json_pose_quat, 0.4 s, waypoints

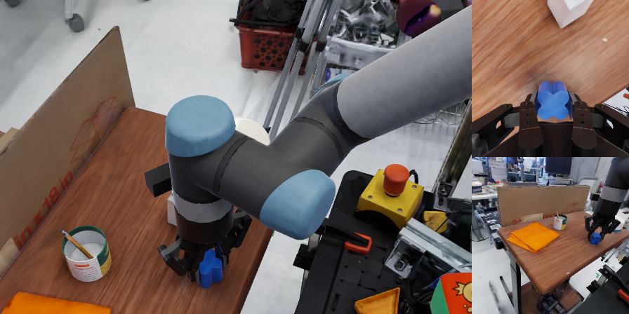R 548 20 30, 0 0 -100, -57 -82 0, 34. Camera 330 418 764, 27 -61 -74, -92 -40 0
{"arm": {"position": [0.548, 0.020, 0.030], "rotation": [0.000, -0.954, 0.300, -0.002], "gripper": 0.034}}

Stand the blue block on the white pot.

{"arm": {"position": [0.549, 0.018, 0.046], "rotation": [0.000, -0.954, 0.301, -0.002], "gripper": 0.000}}
